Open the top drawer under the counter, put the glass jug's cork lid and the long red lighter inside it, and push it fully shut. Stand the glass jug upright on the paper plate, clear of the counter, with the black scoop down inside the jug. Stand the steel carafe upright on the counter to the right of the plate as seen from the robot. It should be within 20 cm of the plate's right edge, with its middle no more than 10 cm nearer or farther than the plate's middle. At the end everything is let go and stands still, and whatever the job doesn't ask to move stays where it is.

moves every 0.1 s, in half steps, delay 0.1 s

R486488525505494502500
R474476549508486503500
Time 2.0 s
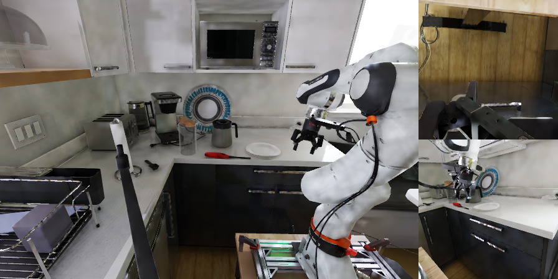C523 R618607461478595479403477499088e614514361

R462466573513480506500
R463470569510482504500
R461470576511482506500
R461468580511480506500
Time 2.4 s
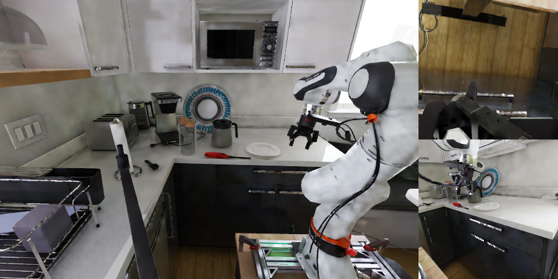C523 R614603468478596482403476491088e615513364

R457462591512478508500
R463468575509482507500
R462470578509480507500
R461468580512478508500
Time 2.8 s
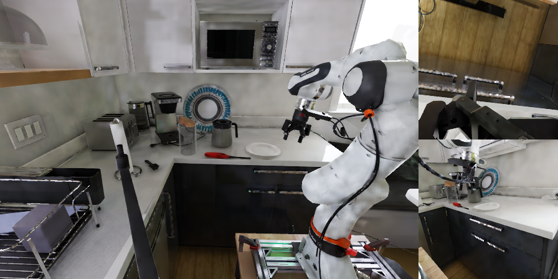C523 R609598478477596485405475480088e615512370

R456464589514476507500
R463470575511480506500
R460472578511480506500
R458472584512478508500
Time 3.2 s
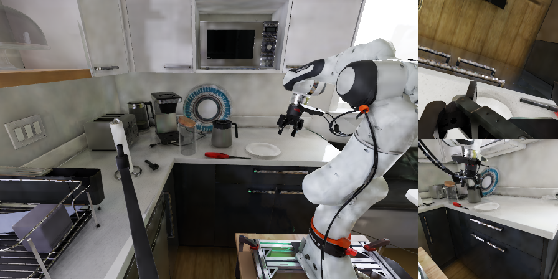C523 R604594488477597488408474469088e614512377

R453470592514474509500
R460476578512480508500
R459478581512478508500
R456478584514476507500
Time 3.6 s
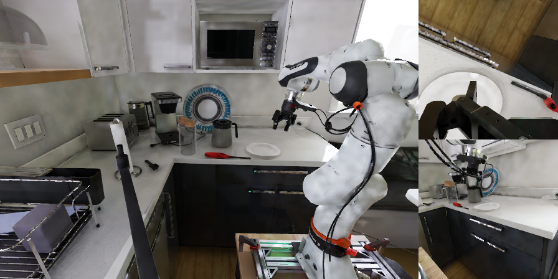C523 R598590498475596491413473458088e613512385

R449474594516474509500
R458480577514478507500
R455482581514476507500
R452484586514474507500
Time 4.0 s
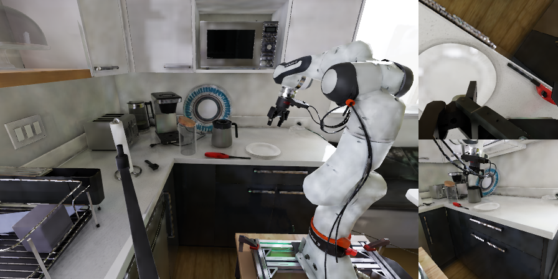C523 R592588508473596495419474447088e612513392

R447484594516472509500
R458488577514478507500
R455492581514476507500
R452492584516472509500
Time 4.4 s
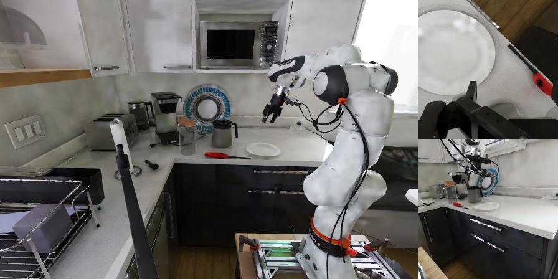C523 R586586519470595498427476436088e610515400

R447492592519470510500
R442496598519468510500
R439500602520466512500
R442502597519468510500
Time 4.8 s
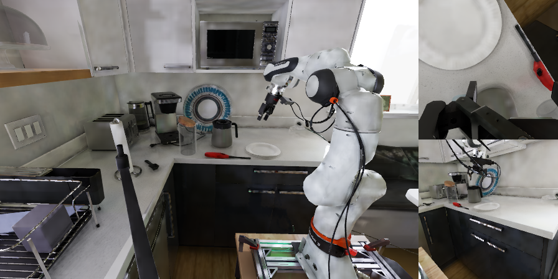C523 R579585529467594501438479425088e608518408

R442506597522466511500
R440508597522466511500
R444508591521468509500
R444512591522468511500
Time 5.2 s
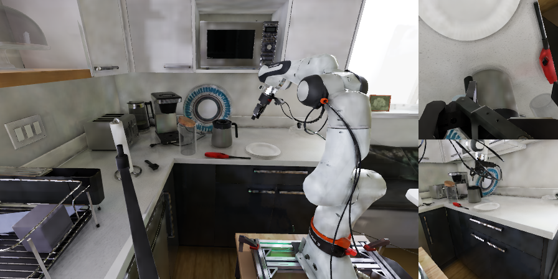C523 R571587541462593504452484414088e606523418

R446514591522468511500
R450514585520470512500
R464510566514478509500
R470508559514480507500
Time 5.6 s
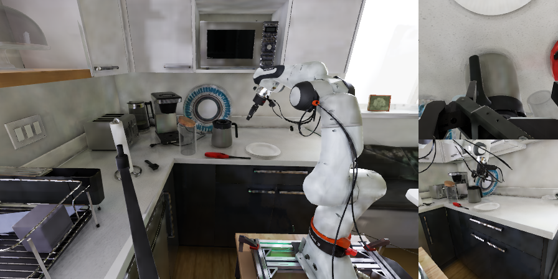C523 R564590551458591506466491406088e604529427

R473504552512482508500
R474502547512484508500
R476502542509486507500
R478504537509486507500
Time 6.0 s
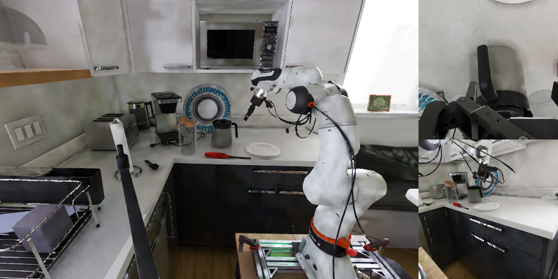C523 R560591557456590507474495404088e603533432

R481502533507488508500
R481502529507490506500
R483500528507490506500
R484500526507490506500
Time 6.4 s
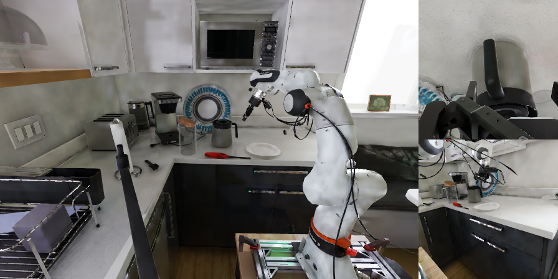C523 R558593560455589508478497402088e603536436

R487498522505492507500
R490498517504494505500
R494496511502496506500
R495496509502496506500
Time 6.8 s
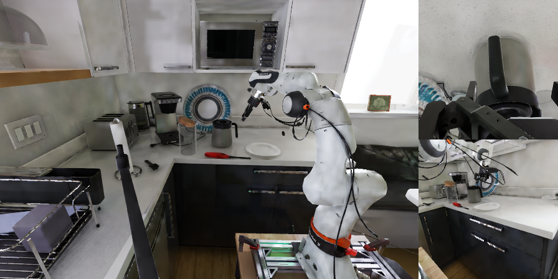C523 R557593562454588508481499402088e602538438

R494494507502496506500
R496494506501496504500
R498496505
hold
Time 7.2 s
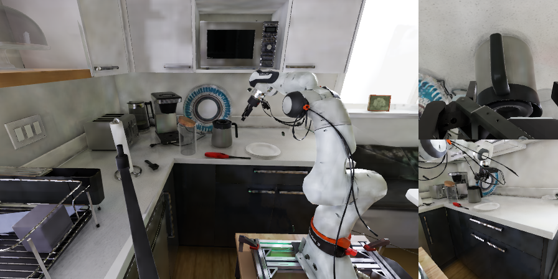C523 R556593563453588509482500402088e603539438

hold
hold
hold
hold
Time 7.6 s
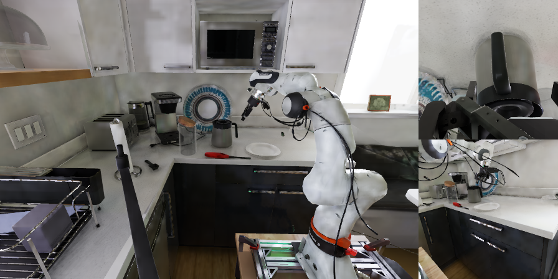C523 R556593564452588508483500402088e603540439

hold
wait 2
R482524499
R464548497500498500500
R467548498
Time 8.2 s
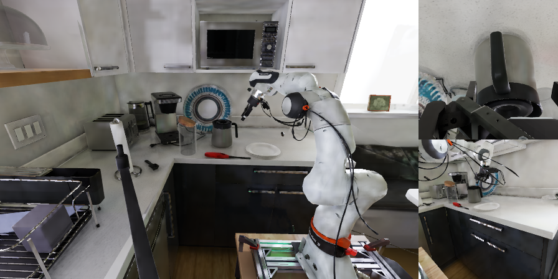C523 R555593563452587507483499401088e602540439

R458562502502498499500
R453568501502498499500
R464552501
R464550501
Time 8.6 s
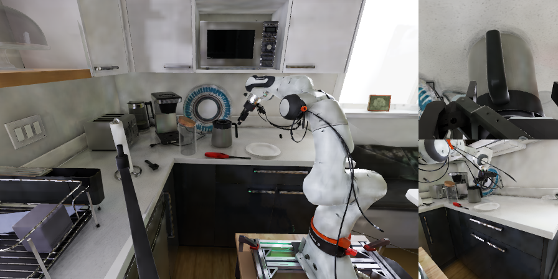C523 R549602563451587505485497401088e601542441

R465548503504500499500
R469540504
R472536505
R480526504
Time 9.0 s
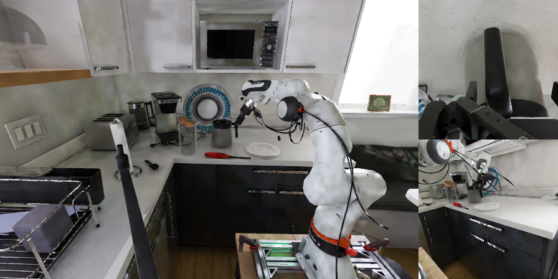C523 R544608563451587504487497401088e599545442

R484518504
R491512504
R493508503
R495506504
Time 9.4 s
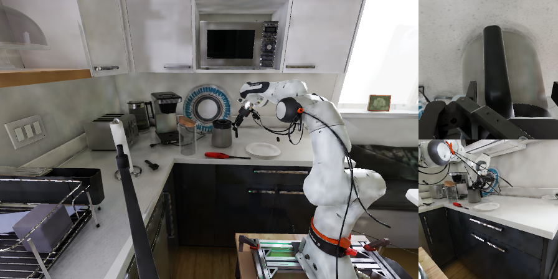C523 R542610563451587504487497401088e598546443

R497506503
R498508501
R499506498
R503502497502500499460
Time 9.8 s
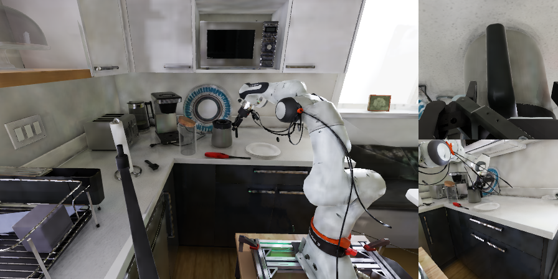C523 R541611564451587506486498401088e598546443

R505498496502500499460
R505496496502500499460
R504494494500500500460
R504494494500500500460
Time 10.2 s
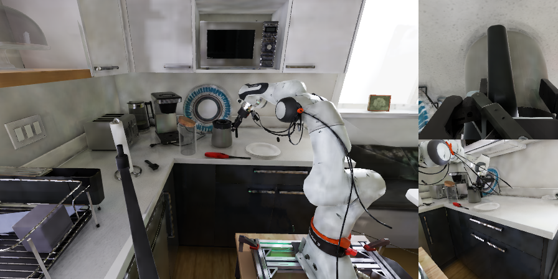C523 R541612564452587507486499401060e597545442

R501496493500500500460
R498500494498498501460
R496502495498498501465
R495504498498500501474
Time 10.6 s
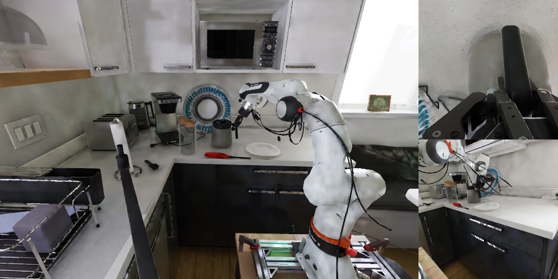C523 R542611564452587507486500401027e598544441

R496504500498500501473
R496504500498500501473
R496504500
R496504500
R496504500
R496504500
R487474501
R479446502
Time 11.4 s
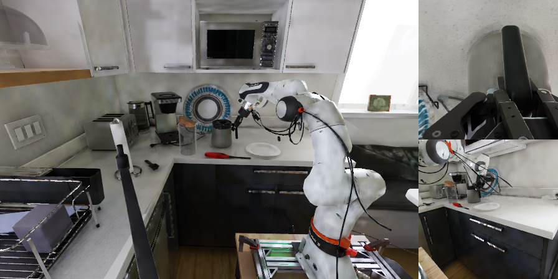C523 R542611563452587507486500401027e598544441

R472416505
R471392514
R485406521
R500430526506504498490
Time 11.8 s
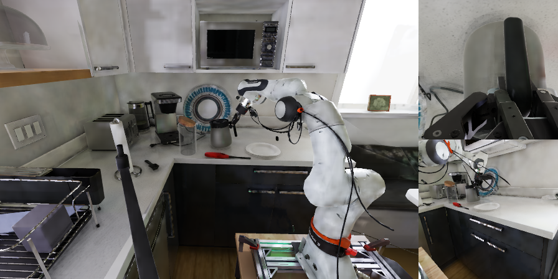C523 R536604561451587503488497401025e596544441

R510452530506506498490
R512464530506506498490
R512464530506506498490
R513466527507506497490
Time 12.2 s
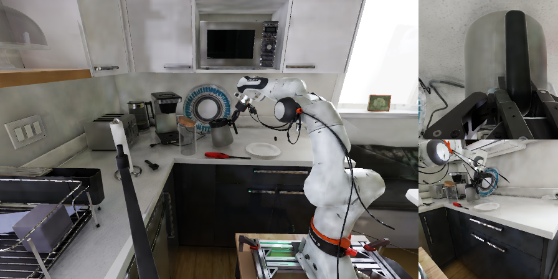C523 R535601561451587503488496401025e596545442

R512466525507504497490
R507468519506502500490
R503472512
R500480504
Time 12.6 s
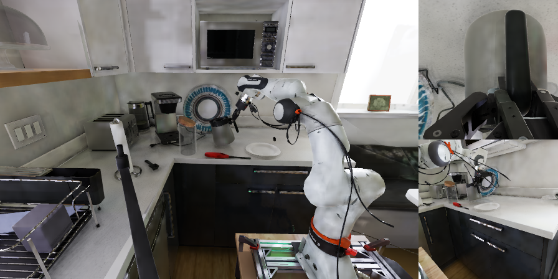C523 R537599564453588505486499401025e596547443

R498490501
R497498497
R497502497
R497504497
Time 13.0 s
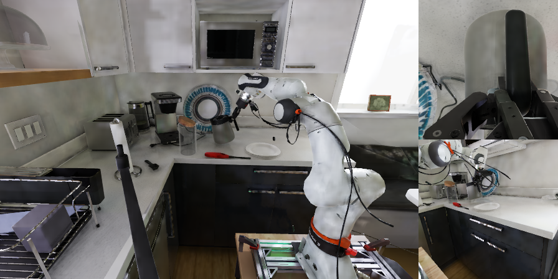C523 R537597564452588506486499401025e596547443

hold
hold
hold
hold
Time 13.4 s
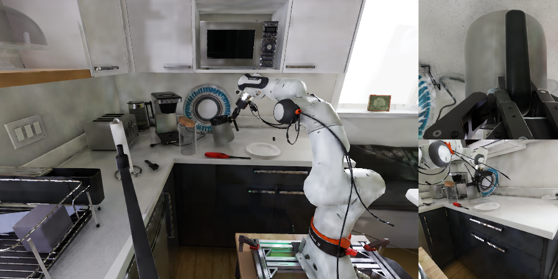C523 R537597564452587506486499401025e597547443

hold
R514494497502500516490
R527488493504500533490
R555484487508502546490
R578480475510506552490
R593484463509510538490
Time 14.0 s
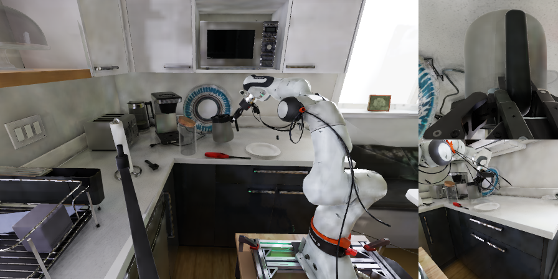C523 R541596566440579507486498401025e601544442

R597488451504514522490
R590490445504516511490
R559490448503512507490
R560490450504512505490
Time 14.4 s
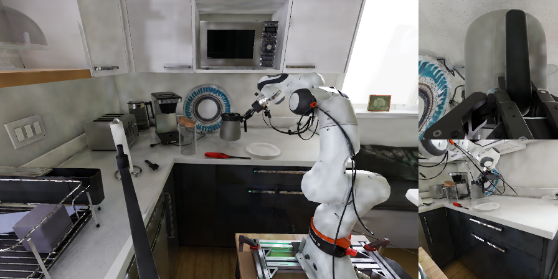C523 R556595564432572513480498402025e609536436

R568492454504514505490
R584494456504518505490
R573494462504516505490
R579494462503516503490
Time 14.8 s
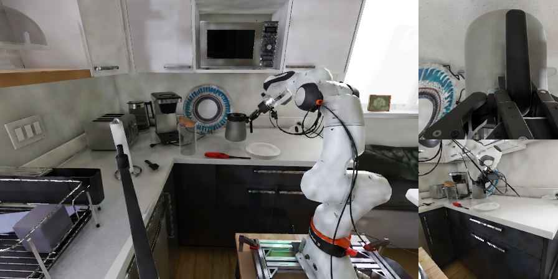C523 R566595559432572517474498403025e612530430

R581492461503516503490
R588490461504518505490
R570488465504514505490
R575488466506516504490
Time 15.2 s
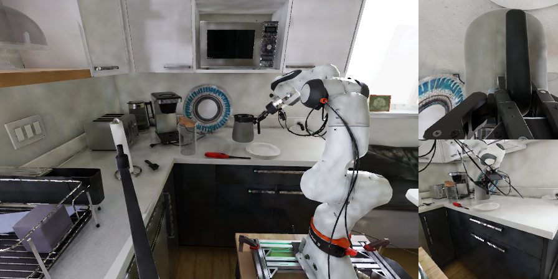C523 R578596556434572521468498405025e614527425

R577488465506516504490
R587488463506518504490
R570488465506514504490
R575488466506516504490
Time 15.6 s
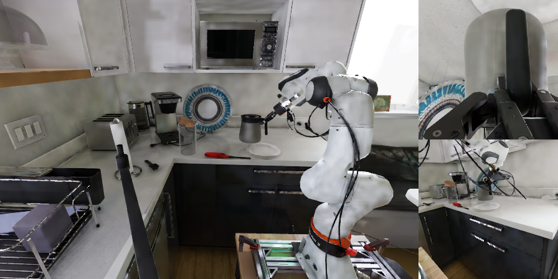C523 R590596553436572525461498408025e616524420

R577486465506516504490
R585486464506518504490
R570486470506514504490
R574486468507516506490
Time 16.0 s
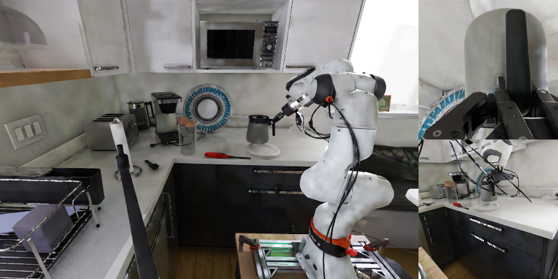C523 R602596550438573529455498411025e618522416

R575486468507516506490
R585486466507518506490
R570484470506514504490
R572484469506516504490
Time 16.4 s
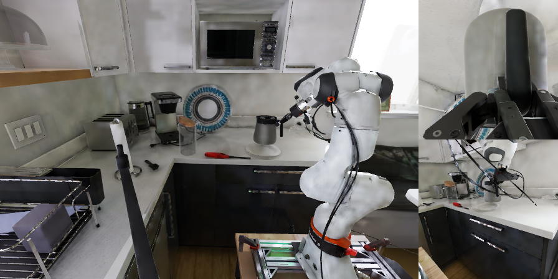C523 R614596547440573534449498414025e619520413

R574482468506516504490
R581484465506516504490
R567484469509514505490
R571484467509514505490
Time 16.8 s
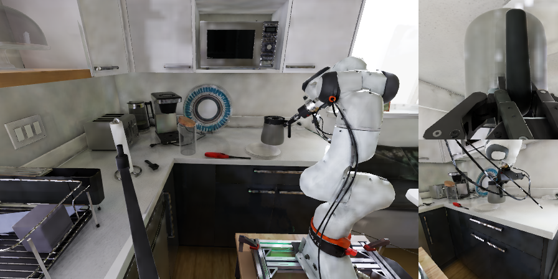C523 R626596544443573538443498418025e621519411

R574482468509516505490
R581482465506516504490
R566482471506514504490
R567482469507514506490
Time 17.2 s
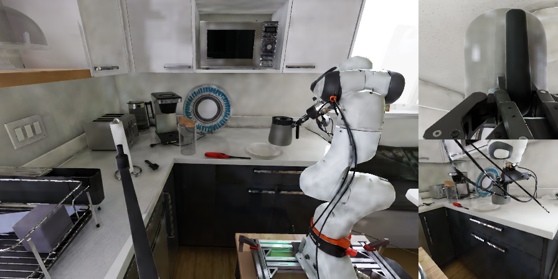C523 R638597541446573542437498422025e622519409

R571484467507514506490
R578484464509516505490
R563482468509512505490
R562494467509512505490
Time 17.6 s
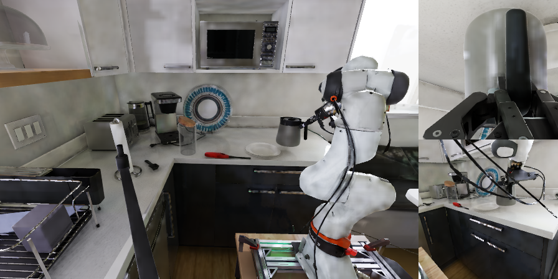C523 R650597538449573546432498427025e624519408

R556504469507510506490
R550510469507510506490
R537522474506506504490
R522528480508504503490
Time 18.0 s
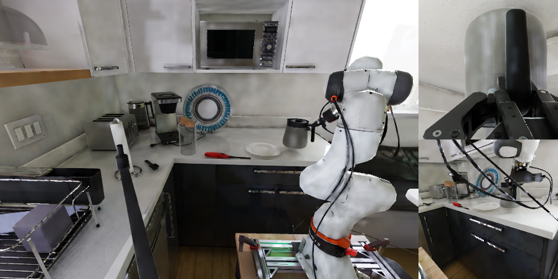C523 R659599534451573548428498431025e626519407

R512530487508502503490
R508528493508502503490
R509520494508504503490
R511512496508504503490
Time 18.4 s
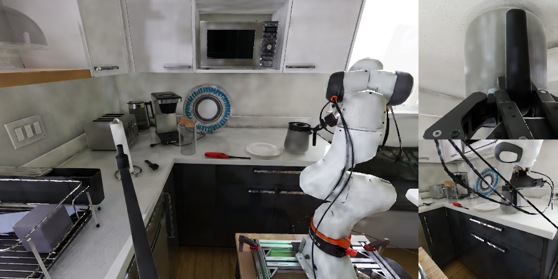C523 R661605532451573548428498430025e626519407

R514506492508504503490
R515502490508504503490
R515504490507502501490
R514506488507502501490
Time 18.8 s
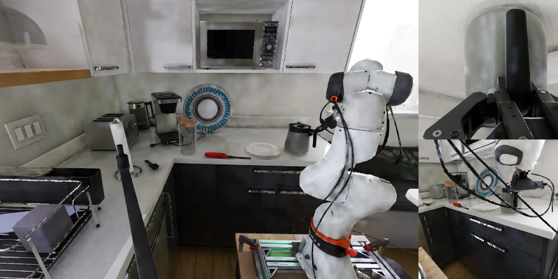C523 R662607531451572549428498431025e627519408

R513508488505502502490
R511508489505502502490
R511508489
R509508490
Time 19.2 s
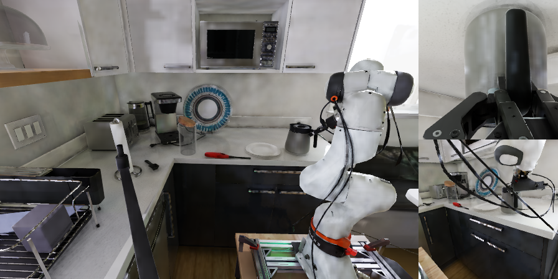C523 R662607531451572549428498431025e627519408

R509508490
R509508490503502503524
R509508490503502503524
R507506491503502501524
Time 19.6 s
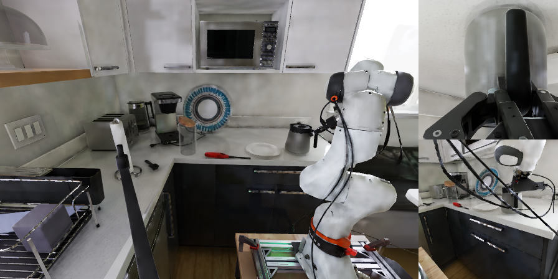C523 R663607531451571550428499431029e627519408

R501506491503500501517
R494510491500500500508
R492512490
R493508492
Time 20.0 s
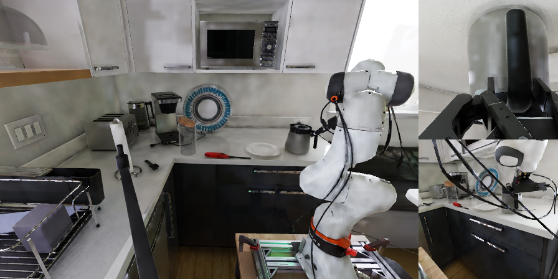C523 R664607530451570552427499432050e627519408

R496504495
hold
hold
hold
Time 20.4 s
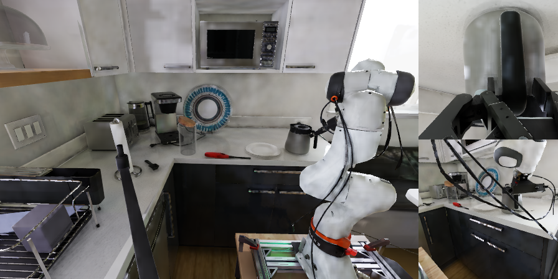C523 R663608530450570552427499432050e627519407

hold
R503504501
hold
hold
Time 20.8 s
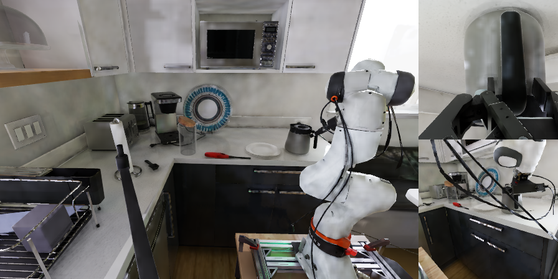C523 R663608529451570552427499432050e627519407

hold
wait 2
R523476478
R545454456
R542438432491498493500
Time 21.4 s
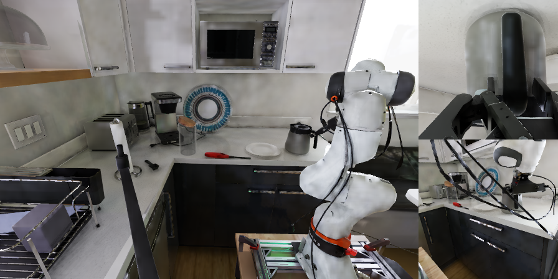C523 R665607529452570553426500432050e627519406

R526432414483496485500
R480450422472496479500
R437474435465496473500
R433492456470498480500
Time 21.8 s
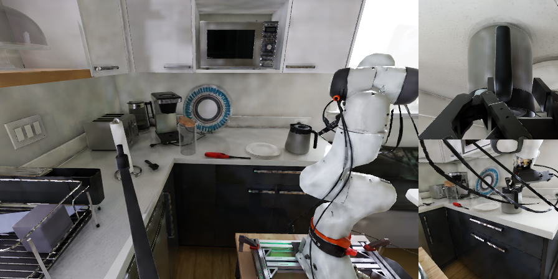C523 R669599519458578546428502431050e624516399

R426506465469500476500
R428514466467502472500
R448514471474502478500
R441514472476504473500
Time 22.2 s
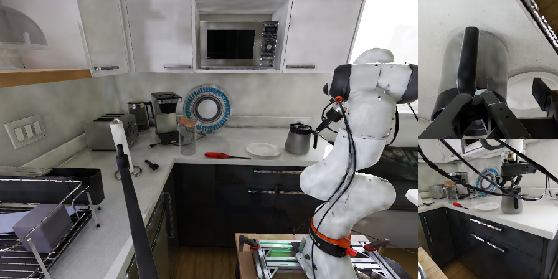C523 R658599514467589532430500429050e619514392

R439516466475504469500
R451514470478506472500
R441520472483506468500
R440526468486506465500
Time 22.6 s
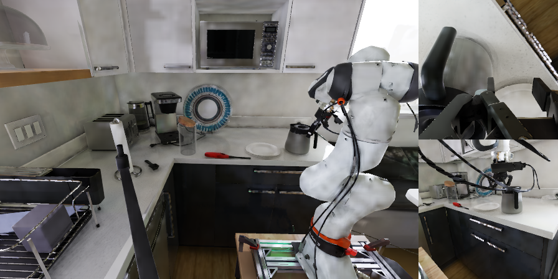C523 R648602510480596521431502428050e615513388

R449528469488506466500
R444534468496506463500
R444540468501508459500
R453536469503508464500
